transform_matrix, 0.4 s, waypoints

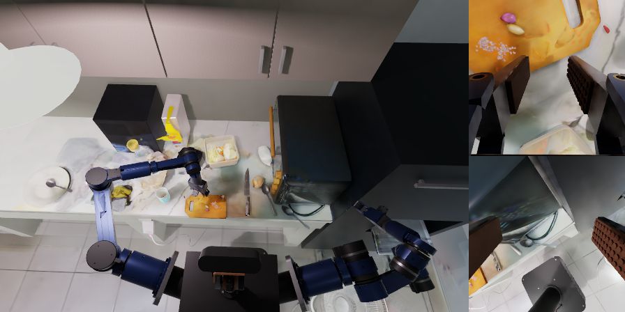R 236 -506 400, 56 -1 -83, -51 -79 -34, 75. L 403 189 113, 8 4 -100, 39 92 7, 36. Camera -99 -22 1343, 52 3 -86, 4 -100 -1
right matrix: 0.647 -0.515 0.563 0.236 -0.616 -0.788 -0.013 -0.506 0.450 -0.338 -0.826 0.400; gripper: 0.075
left matrix: -0.919 0.386 0.082 0.403 0.390 0.920 0.041 0.189 -0.059 0.069 -0.996 0.113; gripper: 0.036

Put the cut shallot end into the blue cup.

left matrix: -0.910 0.416 0.001 0.341 0.416 0.910 0.004 0.163 0.000 0.005 -1.000 0.076; gripper: 0.037
